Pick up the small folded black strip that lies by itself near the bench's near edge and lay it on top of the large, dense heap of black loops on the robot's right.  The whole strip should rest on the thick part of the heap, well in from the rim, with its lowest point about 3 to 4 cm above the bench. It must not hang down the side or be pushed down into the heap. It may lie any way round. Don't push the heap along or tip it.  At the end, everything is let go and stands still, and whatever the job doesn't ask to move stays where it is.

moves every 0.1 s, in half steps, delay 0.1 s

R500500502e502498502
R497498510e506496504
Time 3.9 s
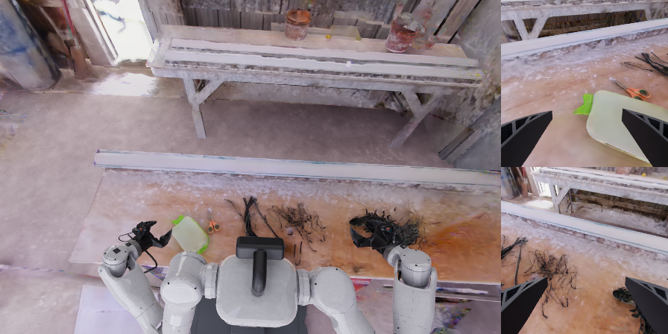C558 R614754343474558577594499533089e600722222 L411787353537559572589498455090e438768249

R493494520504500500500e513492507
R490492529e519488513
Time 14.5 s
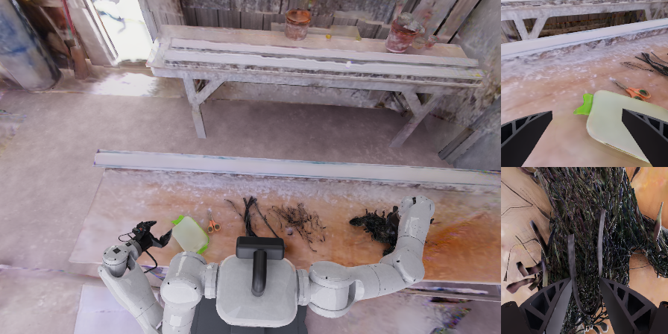C558 R670811361500600500481500402030e627729297 L411787353537559572589498455090e438768249

R498508500
R500508498
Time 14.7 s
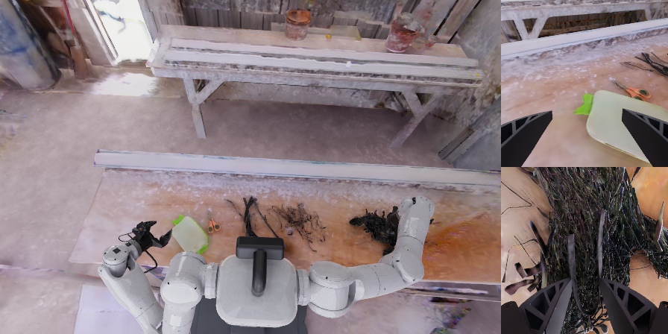C558 R670811361500600500481500402030e627729297 L411787353537559572589498455090e438768249

R500506498
hold
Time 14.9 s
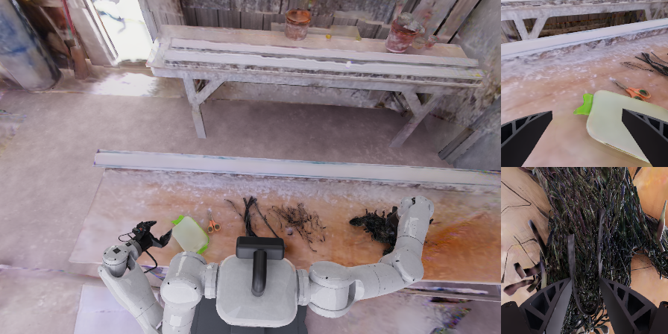C558 R670812361500600501481501402030e627729298 L411787353537559572589498455090e438768249

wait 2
R500502498500500500517
R500500498500500500517
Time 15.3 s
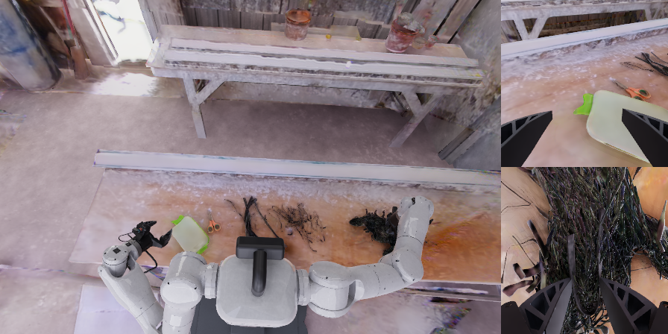C558 R670812361500600500481500402031e627729298 L411787353537559572589498455090e438768249

R500500500500500500513
hold
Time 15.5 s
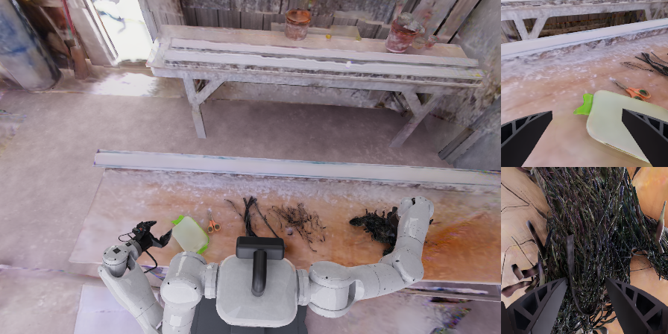C558 R670812361500600500481500402044e627729297 L411787353537559572589498455090e438768249

hold
hold
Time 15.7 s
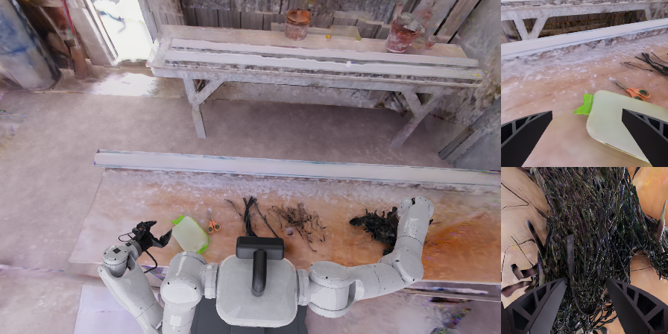C558 R670812361500600500481500402045e627729297 L411787353537559572589498455090e438768249

hold
R500474500
R500450500
R494422494
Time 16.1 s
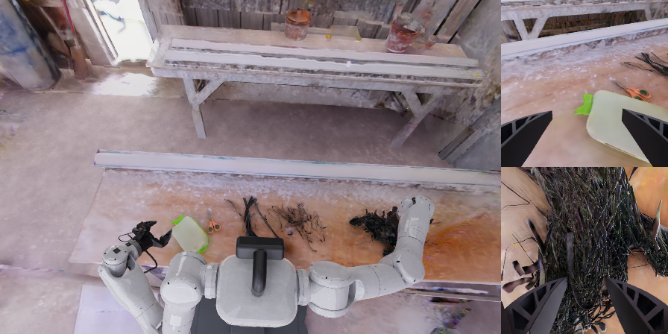C558 R669809360500600500481500402045e627728296 L411787353537559572589498455090e438768249

R483408489
R491442491
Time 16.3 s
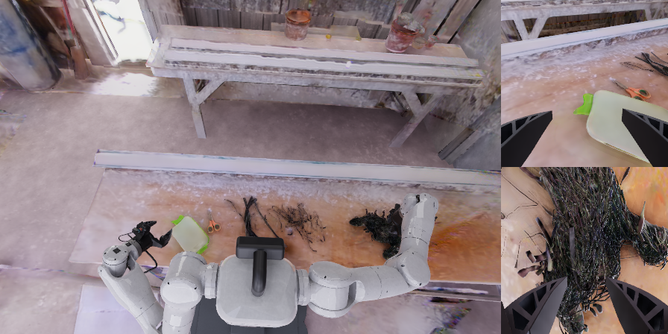C558 R668801360499600500480500402045e629724293 L411787353537559572589498455090e438768249

R502482496
hold
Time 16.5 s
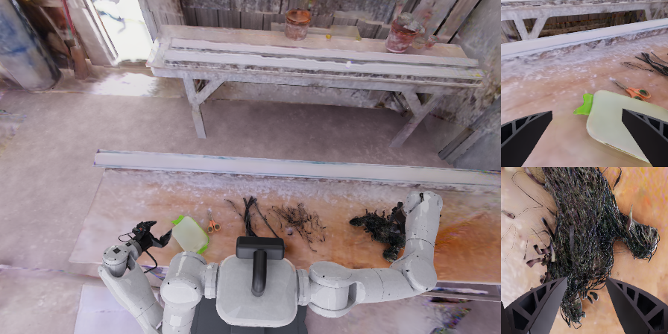C558 R667796359500600501481501402045e630721291 L411787353537559572589498455090e438768249

hold
hold
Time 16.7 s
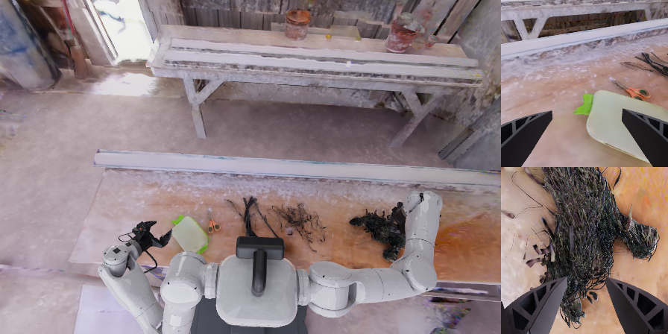C558 R667796359500600501481501402045e630721291 L411787353537559572589498455090e438768249

hold
hold
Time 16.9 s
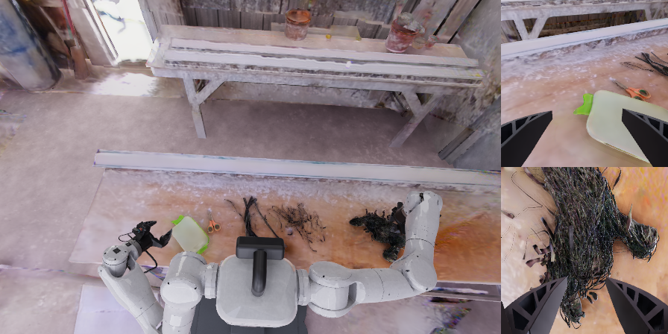C558 R667796359500600501481501402045e630721291 L411787353537559572589498455090e438768249

hold
hold
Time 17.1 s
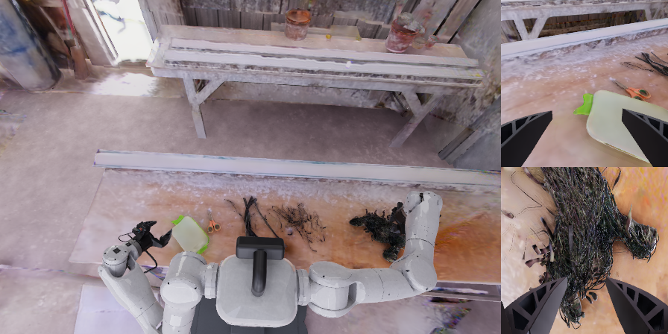C558 R667796359500600500481500402045e630721291 L411787353537559572589498455090e438768249

hold
hold
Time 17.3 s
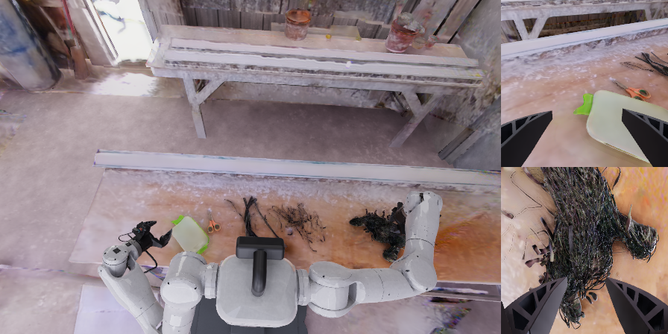C558 R667796359500600500481500402045e630721291 L411787353537559572589498455090e438768249

hold
hold
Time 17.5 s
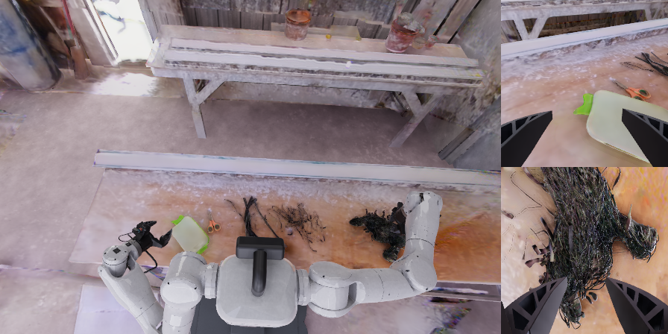C558 R667796359500600500481500402045e630721291 L411787353537559572589498455090e438768249

hold
hold
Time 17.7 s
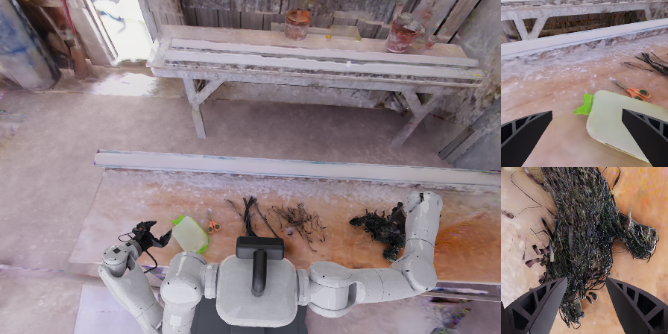C558 R667796359500600500481500402045e630721291 L411787353537559572589498455090e438768249

done
